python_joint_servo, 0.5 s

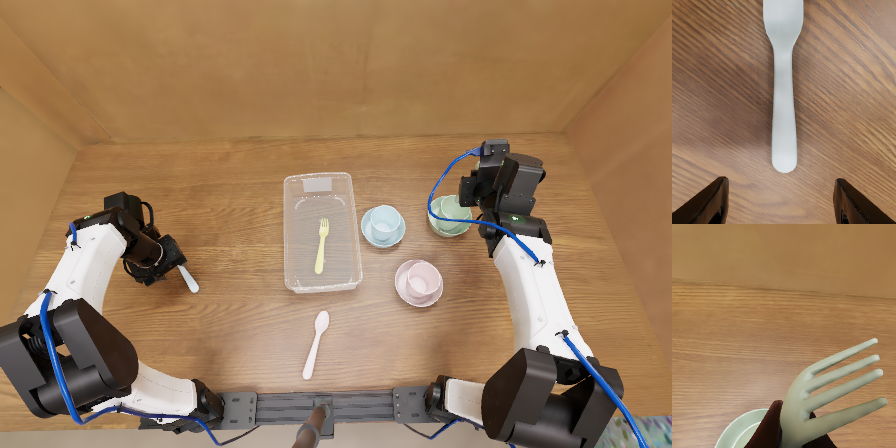R joints -14 88 68 -14 -4 -12, 457 -348 228, 82 -13 -56, -5 -99 15, 7. L joints 21 101 75 -63 0 -17, 303 359 85, 0 -1 -100, 60 -80 1, 52. Camera 67 -33 814, 43 0 -90, -3 -100 -1
right.servo_j([-0.243, 1.531, 1.183, -0.242, -0.077, -0.213])
right.gripper.move(0.007)
left.servo_j([0.372, 1.771, 1.312, -1.091, 0.005, -0.297])
left.gripper.move(0.052)

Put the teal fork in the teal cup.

right.servo_j([-0.252, 1.544, 1.148, -0.225, -0.087, -0.230])
right.gripper.move(0.000)
left.servo_j([0.372, 1.771, 1.311, -1.089, 0.001, -0.304])
